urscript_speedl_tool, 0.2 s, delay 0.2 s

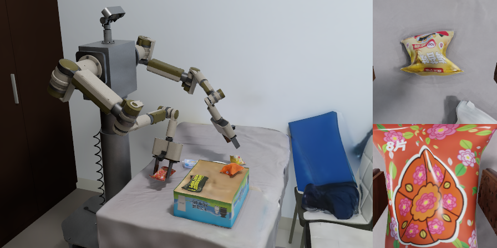R -121 862 1648, -22 93 -30, -86 -4 51, 64. L 254 805 1902, 48 85 22, 42 -1 -91, 83. Camera 937, 0 34 94, 100 0 0

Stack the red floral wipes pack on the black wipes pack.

speedl(in_tool([0.140, -0.183, -0.142, -0.20, 0.06, -0.40]), a=5) # right
rq_move(70) # right
speedl(in_tool([0.000, 0.000, 0.000, 0.00, 0.00, 0.00]), a=5) # left
rq_move(2) # left
